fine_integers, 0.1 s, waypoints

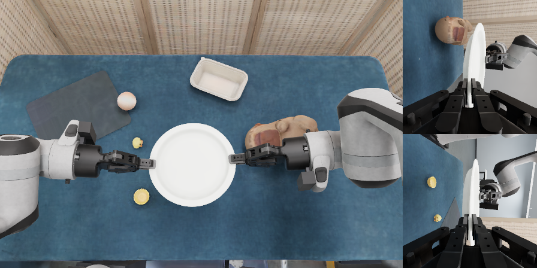R 342 -98 240, -12 97 -22, -2 22 97, 5. L 316 113 228, 6 -98 -21, 1 -21 98, 6. Camera 162 -20 872, 35 2 -94, 7 -100 1
34151,-9778,24001,1365,-23933,-19069,525,31601,11293,22802,17779,558,502,551

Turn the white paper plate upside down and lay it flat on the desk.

34060,-9767,24070,1399,-23945,-19080,44,31600,11314,22764,17773,572,487,2035
